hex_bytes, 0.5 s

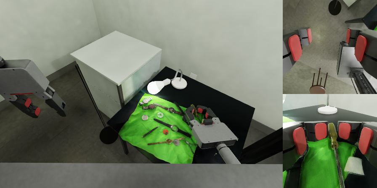R 336 737 496, -10 32 94, 99 0 11, 3. L -429 534 337, 1 100 4, 100 -1 0, 106. Base. Camera 760, 0 77 64, 100 1 0

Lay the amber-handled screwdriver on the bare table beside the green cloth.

9517EE7AB8058077FCFFF800800800800800800000800800800
